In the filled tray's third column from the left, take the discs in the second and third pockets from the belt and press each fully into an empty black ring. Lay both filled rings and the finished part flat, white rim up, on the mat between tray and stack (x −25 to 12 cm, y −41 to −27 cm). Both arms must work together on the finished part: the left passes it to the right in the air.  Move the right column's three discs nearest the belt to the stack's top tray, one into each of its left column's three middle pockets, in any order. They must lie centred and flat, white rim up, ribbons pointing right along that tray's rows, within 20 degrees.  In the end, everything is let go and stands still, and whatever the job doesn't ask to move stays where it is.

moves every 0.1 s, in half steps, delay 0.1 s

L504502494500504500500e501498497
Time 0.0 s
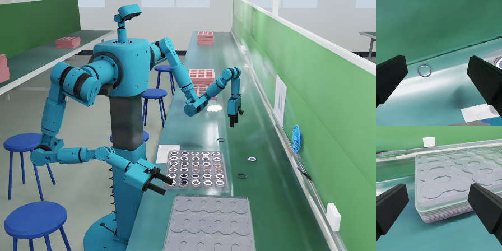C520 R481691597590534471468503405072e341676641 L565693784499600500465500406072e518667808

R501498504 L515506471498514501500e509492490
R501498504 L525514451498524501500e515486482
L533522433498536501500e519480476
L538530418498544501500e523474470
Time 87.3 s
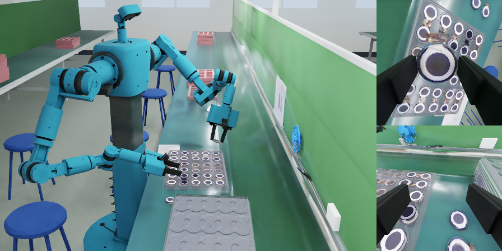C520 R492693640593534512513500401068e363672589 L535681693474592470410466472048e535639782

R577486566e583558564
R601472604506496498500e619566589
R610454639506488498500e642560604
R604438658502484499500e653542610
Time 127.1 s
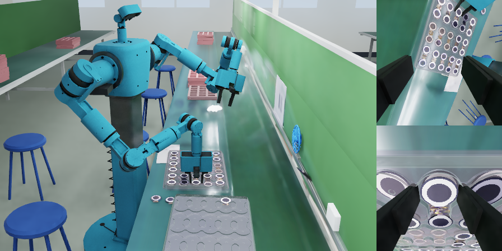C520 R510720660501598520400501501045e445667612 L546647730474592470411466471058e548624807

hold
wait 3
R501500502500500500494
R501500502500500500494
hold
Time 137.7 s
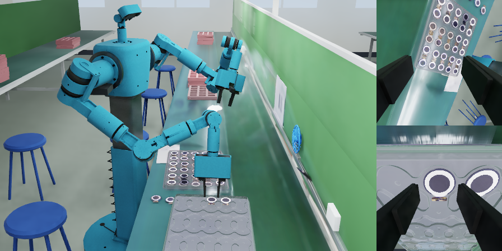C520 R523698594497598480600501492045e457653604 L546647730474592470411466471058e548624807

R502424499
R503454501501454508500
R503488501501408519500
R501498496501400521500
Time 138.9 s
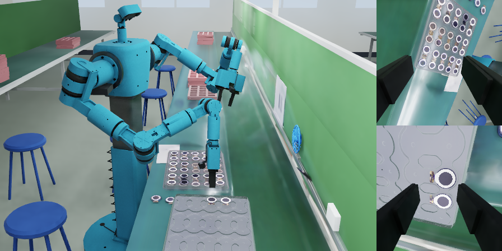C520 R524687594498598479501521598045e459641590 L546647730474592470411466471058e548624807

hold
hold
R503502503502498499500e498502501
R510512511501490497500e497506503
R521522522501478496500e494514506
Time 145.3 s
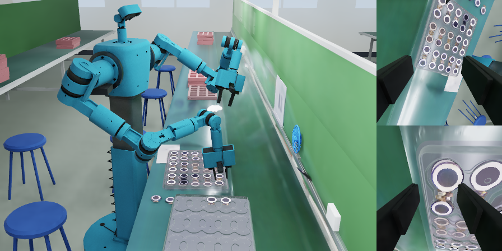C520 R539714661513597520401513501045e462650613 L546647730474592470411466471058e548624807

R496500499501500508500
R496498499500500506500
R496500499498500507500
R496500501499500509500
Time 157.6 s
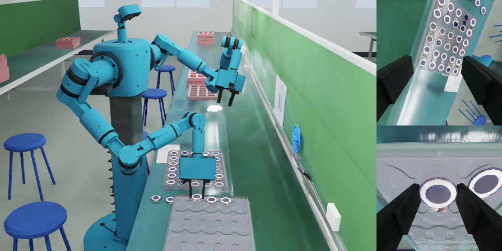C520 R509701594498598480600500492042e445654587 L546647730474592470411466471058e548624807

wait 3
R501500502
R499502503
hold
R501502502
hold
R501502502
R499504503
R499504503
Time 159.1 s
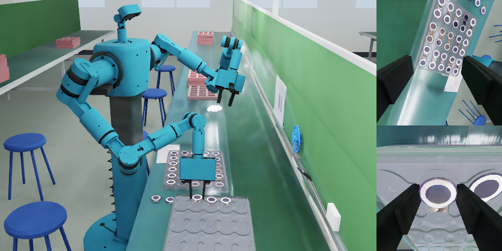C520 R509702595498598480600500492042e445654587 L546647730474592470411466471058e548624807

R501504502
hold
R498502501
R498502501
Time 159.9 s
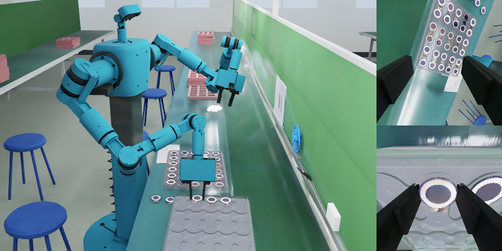C520 R509703595498598480600500492042e445655587 L546647730474592470411466471058e548624807

hold
hold
R500500500500500500504
hold
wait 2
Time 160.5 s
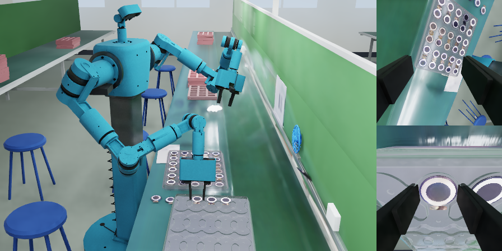C520 R509703595498598480600500492045e445655588 L546647730474592470411466471058e548624807

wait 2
R501496502
R501494504
R501490502
R501486502
R502444499
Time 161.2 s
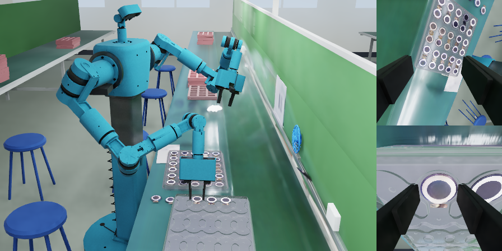C520 R509702595498598479600500492045e445654587 L546647730474592470411466471058e548624807

R499402496
R503436497
R504484499
hold
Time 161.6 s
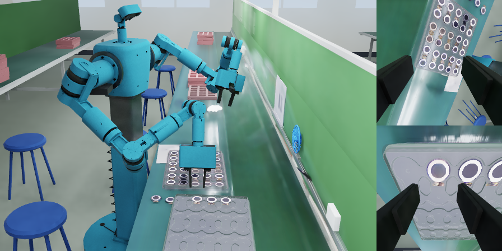C520 R509689595499598479600500492045e449650586 L546647730474592470411466471058e548624807

hold
hold
hold
hold
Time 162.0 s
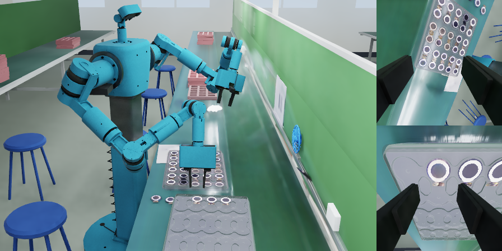C520 R509689595499598479600500492045e449650586 L546647730474592470411466471058e548624807

hold
hold
hold
hold
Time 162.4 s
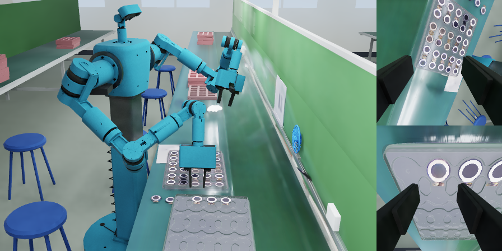C520 R509689595498598479600500492045e449650586 L546647730474592470411466471058e548624807

hold
hold
hold
hold
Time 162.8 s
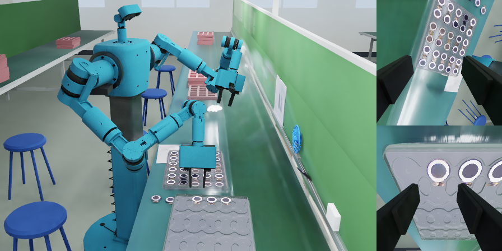C520 R509689595498598479600500492045e449650586 L546647730474592470411466471058e548624807

done
